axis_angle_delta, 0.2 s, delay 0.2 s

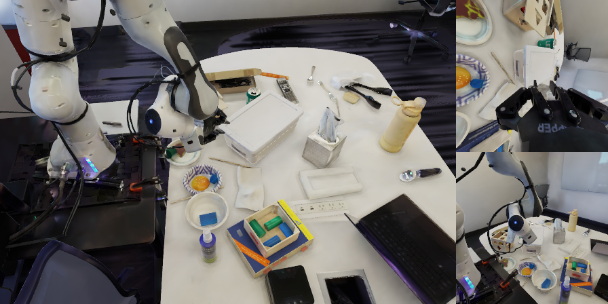R 455 51 233, 62 47 -63, 51 38 77, 37. Camera 353 -753 1087, 9 62 -78, 99 -14 0

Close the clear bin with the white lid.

done
